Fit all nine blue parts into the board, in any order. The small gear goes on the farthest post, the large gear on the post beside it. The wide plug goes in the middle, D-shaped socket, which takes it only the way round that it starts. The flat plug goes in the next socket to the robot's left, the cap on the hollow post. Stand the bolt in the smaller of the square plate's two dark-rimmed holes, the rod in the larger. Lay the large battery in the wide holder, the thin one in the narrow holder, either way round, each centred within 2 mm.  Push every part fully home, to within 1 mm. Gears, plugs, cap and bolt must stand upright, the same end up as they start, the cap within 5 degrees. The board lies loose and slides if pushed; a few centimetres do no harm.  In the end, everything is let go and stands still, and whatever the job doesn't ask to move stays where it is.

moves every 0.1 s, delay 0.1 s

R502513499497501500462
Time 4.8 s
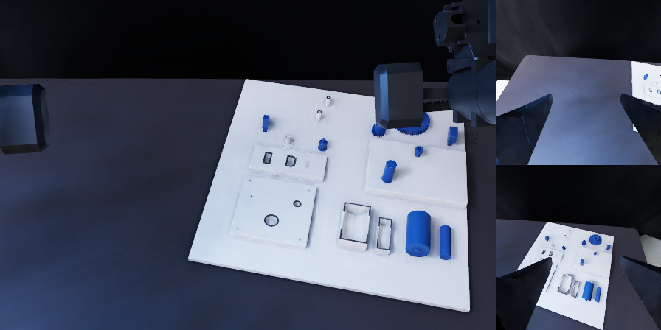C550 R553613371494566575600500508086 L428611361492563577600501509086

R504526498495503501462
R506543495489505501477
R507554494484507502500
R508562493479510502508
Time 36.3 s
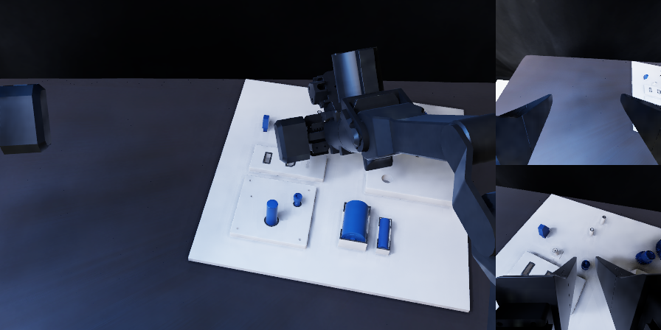C550 R529671410483571568597500523023 L428611361492563577600501509086

R501502503
hold
hold
hold
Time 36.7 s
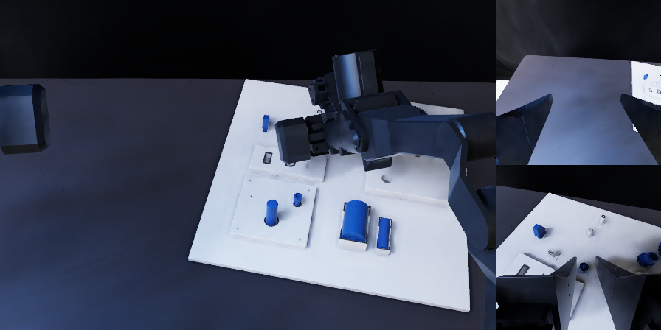C550 R530671411483571568597500523023 L428611361492563577600501509086

R499505500500500500506
R498512500500500500506
R499516499
R499514500
R500510500
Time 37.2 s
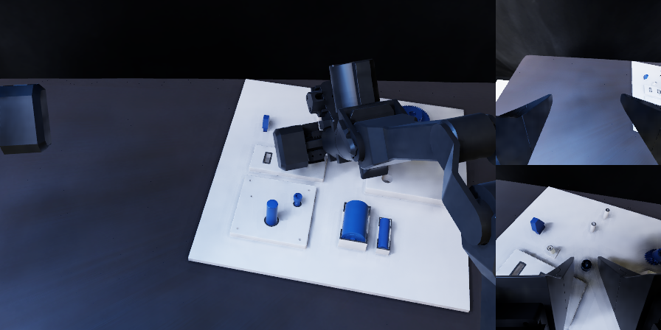C550 R529676411483571568597500524029 L428611361492563577600501509086

R500507500
R501505499
R500502500
hold
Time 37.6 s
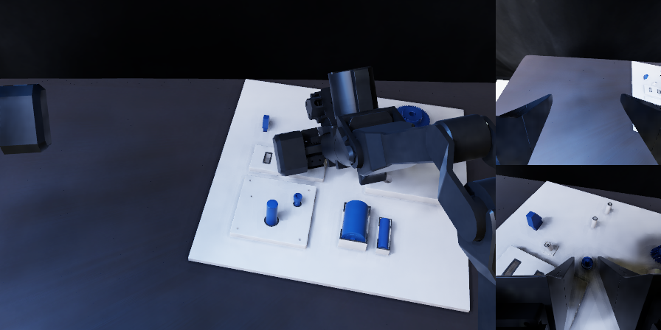C550 R529678411483571568597500524029 L428611361492563577600501509086

hold
hold
R500500500500500500478
R500500500500500500478
R500500500500500500491
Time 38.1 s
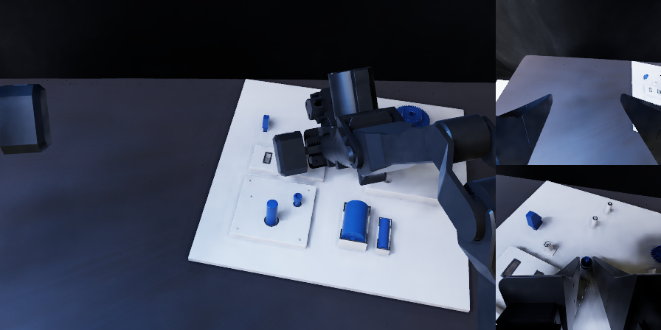C550 R529678411483571568597500524013 L428611361492563577600501509086

hold
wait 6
R499491500
R499482499
R487476502500497500490
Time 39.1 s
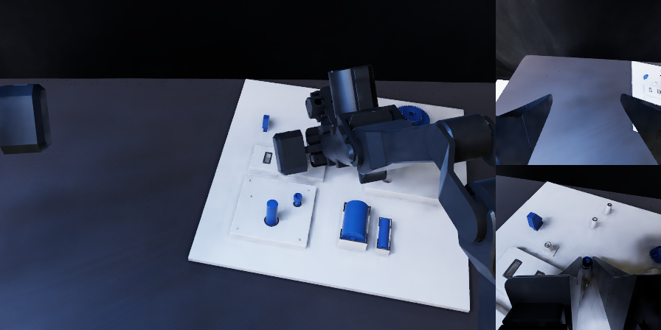C550 R529675411483571568597500524010 L428611361492563577600501509086

R476476505500494500490
R469485506500494500490
R468496507500495500490
R478508504500497500490
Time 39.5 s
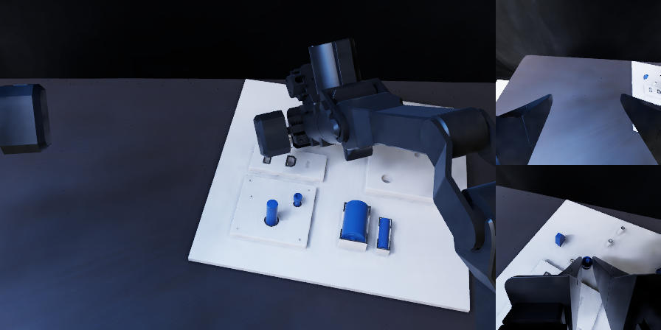C550 R518669413478571567595500531010 L428611361492563577600501509086

R489512503
R498509501
R500503500
hold
